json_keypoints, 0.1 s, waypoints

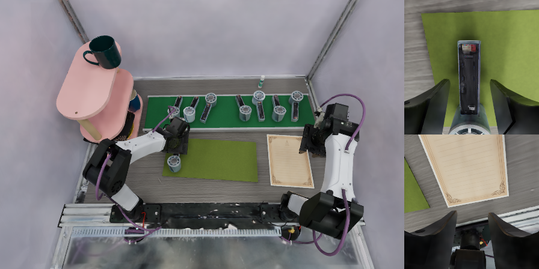R 197 -377 184, 32 -9 -94, -30 -96 0, 43. L 278 149 37, 43 -3 -90, -10 -100 -1, 55. Camera -166 16 966, 49 2 -87, 0 -100 -2
{"right": {"points": [158.8, -365.5, 297.4, 206.5, -346.8, 184.4, 187.9, -406.9, 184.1]}, "left": {"points": [226.9, 153.1, 145.5, 274.5, 111.6, 36.7, 281.7, 186.4, 37.3]}}

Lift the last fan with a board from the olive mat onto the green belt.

{"right": {"points": [159.1, -365.6, 298.4, 206.3, -346.4, 185.2, 187.4, -407.0, 184.9]}, "left": {"points": [227.0, 152.6, 145.5, 275.4, 130.6, 36.5, 278.7, 165.3, 36.6]}}
